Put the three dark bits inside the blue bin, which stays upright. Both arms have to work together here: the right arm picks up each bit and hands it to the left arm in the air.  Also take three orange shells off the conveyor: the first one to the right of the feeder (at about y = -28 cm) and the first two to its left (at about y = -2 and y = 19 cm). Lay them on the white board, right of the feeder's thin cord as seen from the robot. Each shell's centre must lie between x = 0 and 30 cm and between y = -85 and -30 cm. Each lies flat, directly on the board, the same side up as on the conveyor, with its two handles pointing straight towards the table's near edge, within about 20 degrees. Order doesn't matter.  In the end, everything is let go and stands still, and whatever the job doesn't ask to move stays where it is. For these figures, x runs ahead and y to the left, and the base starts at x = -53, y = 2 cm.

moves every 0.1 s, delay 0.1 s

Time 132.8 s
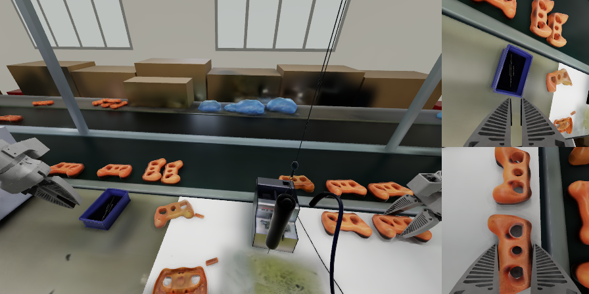C533 R650642343473596504508498600068e633530273 L388614341540591511590459514019e387495273 E500533

R498502502
R498500502
R498499503501500501515e500506498
R498500503501500501515e500506498
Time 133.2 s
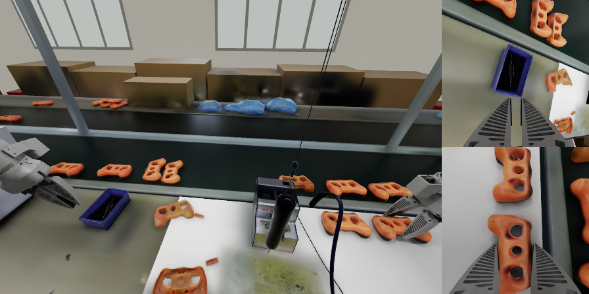C533 R650643344473596505508497600068e633530274 L388614341540591511590459514019e387495273 E500533

R502504494499500500513
R502501497
R499493502
R499487502
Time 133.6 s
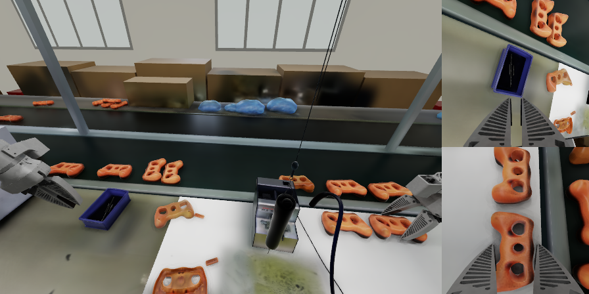C533 R650643343473596505508497600081e633531273 L388614341540591511590459514019e387495273 E500533

R500483503
R501483502
R501483502
R500483502
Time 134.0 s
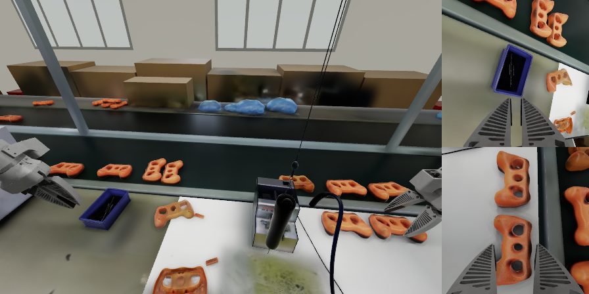C533 R650637343473596505507497600081e633529272 L388614341540591511590459514019e387495273 E500533

R500484502
R500484503
R501489502
R501495502
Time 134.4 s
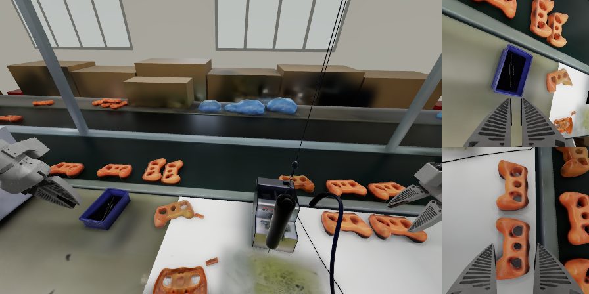C533 R650632343473596505507497600081e634527270 L388614341540591511590459514019e387495273 E500533

hold
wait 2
R499498506e499499503
R494493523500500497500e498493512
R485488544501500494500e495486523
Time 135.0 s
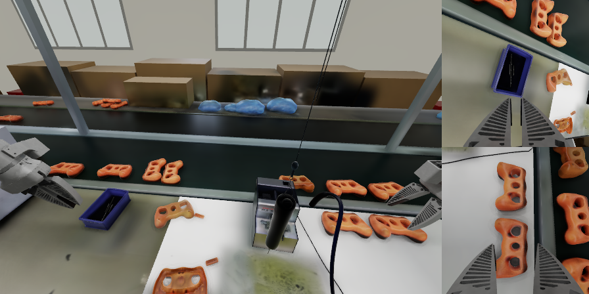C533 R649631345473596505508497600081e633526271 L389614341540591511590459514019e387495273 E500533

R472484564502499492500e490481535
R458483575502497491500e483479545
R441489577502496491500e476480552
R426496570501495491500e469482554
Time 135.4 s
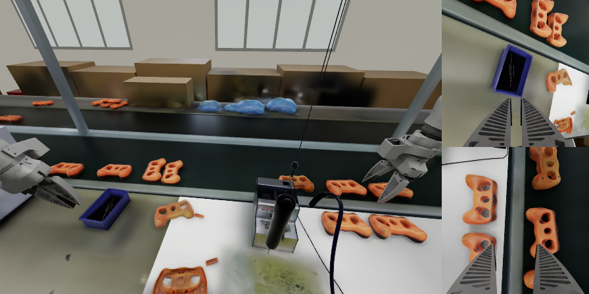C533 R637625370484598507506494600081e628520285 L388614341540591511590459514019e387495273 E500533

R416503559500494490500e463485553
R412510546500493490500e459490549
R414515531499493492500e459494543
R424517517499494493500e461498535
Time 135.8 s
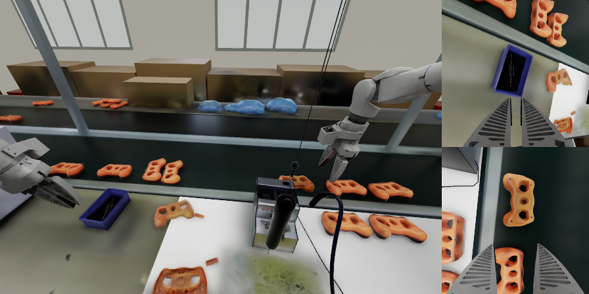C533 R606625392496600508498492600081e615514303 L388614341540591511590459514019e387495273 E500533

R440515508499495494500e469500525
R461511502499497497500e480501515
R482506500e491501507
R493502500
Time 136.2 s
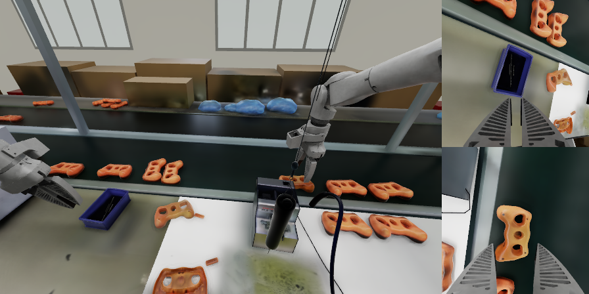C533 R586630395503600507491493599081e604513312 L388614341540591511590459514019e387495273 E500533

R497501500
R497501500
R497501500
R498501500
hold
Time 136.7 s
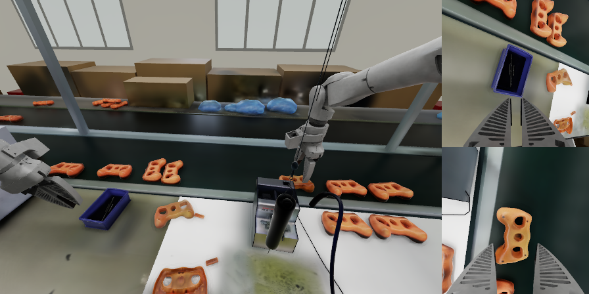C533 R585630395503600507491493599081e602514313 L388614341540591511590459514019e387495273 E500533

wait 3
R499515503500503496500e489508508
R496542507500508489500e467524522
R492550505500508487500e459530524
R493531500499503492500e475519513
R498510499
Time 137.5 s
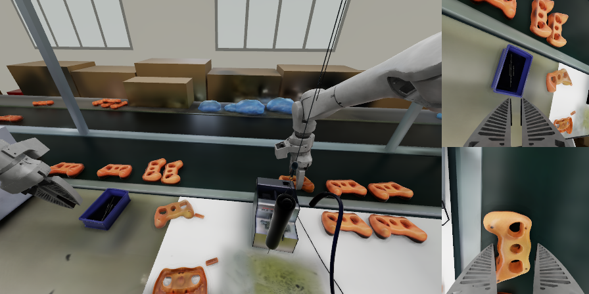C533 R583643398515599507499493600081e594520319 L388614341540591511590459514019e387495273 E500533

hold
hold
hold
hold
R501499500500500500471
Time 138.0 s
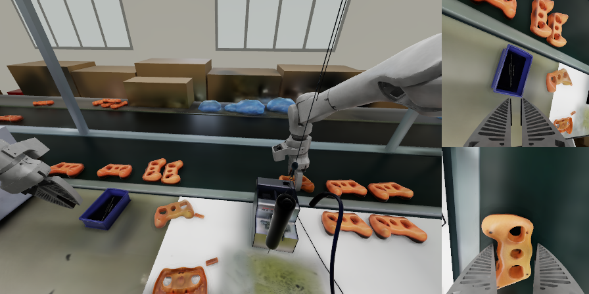C533 R583644398516598506499494600081e592522320 L389614341540591511590459514019e387495273 E500533

R501499500500500500471
R501499500500500500486
R501499500500500500486
R500499500500500500486
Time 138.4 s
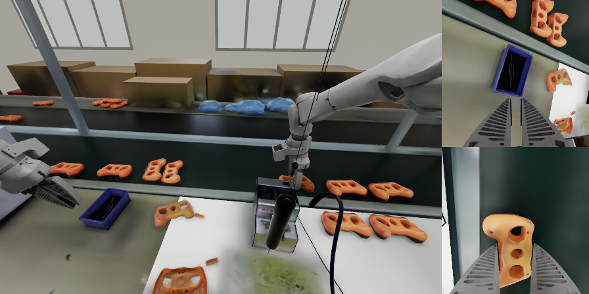C533 R583644397516598506500494600066e592521320 L389614341540591511590459514019e387495273 E500533

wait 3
R509480509503504502490e507490496
R525443524507512506490e518474490
R530431528508514507490e520470487
R518457520506508504490e511483492
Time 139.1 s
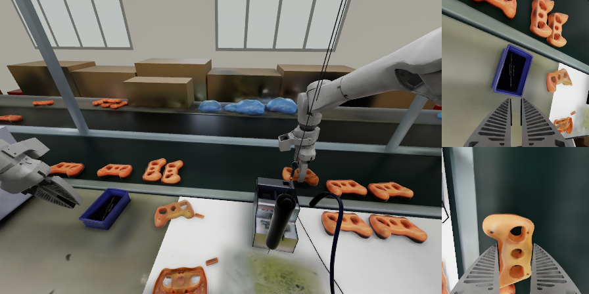C533 R586635400513599508507491599066e595517318 L388614341540591511590459514019e387495273 E500533

R504487507502502502490
hold
R498500501
R497500501
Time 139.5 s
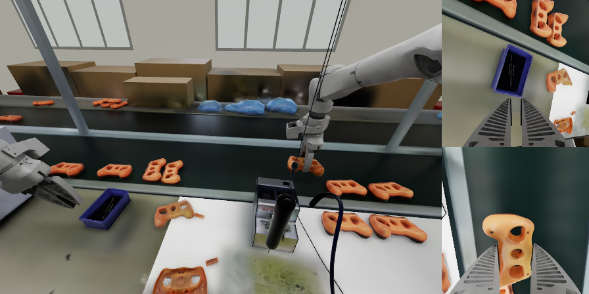C533 R592625405510599512514486598066e598513316 L389614341540591511590459514019e387495273 E500533

R497500501
R498500501
R499501500
hold
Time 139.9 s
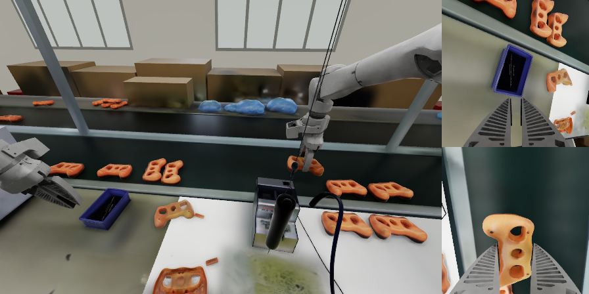C533 R591624405510599512514486598066e598513316 L389614341540591511590459514019e387495273 E500533

hold
R506500501e502500499
R524499505502500499490e509502495
R551498506504500499490e520505489
R578498505505500498490e530507482
R599498497505501497490e535510476
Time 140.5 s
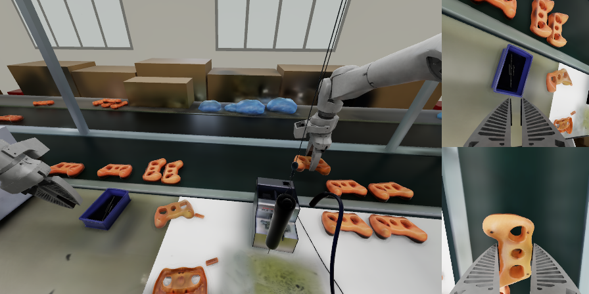C533 R599624407510598515513484598066e601514314 L388614341540591511590459514019e387495273 E500533

R613501484504501496490e538512469
R621507464502500496490e540515463
R621513444500500496490e539517458
R615520424497501497490e536518454
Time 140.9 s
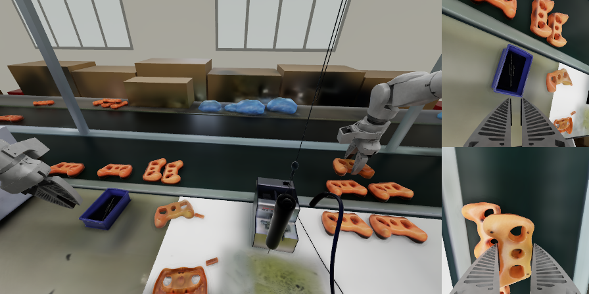C533 R647625399515597520511479597066e617520301 L388614341540591511590459514019e387495273 E500533

R604523409495501498490e530518454
R588526400493500499490e525518454
R568526399492500500490e519516457
R550524407492501500490e514514463
